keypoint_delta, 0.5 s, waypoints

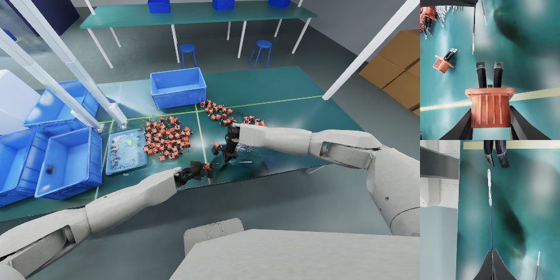R 111 753 336, -13 92 -37, -25 33 91, 1. L -20 754 301, 54 67 51, 2 60 -80, 32. Base. Head -12 57. Camera 852, 1 84 55, 100 -2 0

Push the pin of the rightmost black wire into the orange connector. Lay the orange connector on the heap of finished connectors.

R497501501499502503501499495 L501498503500482525501520474 B500500500
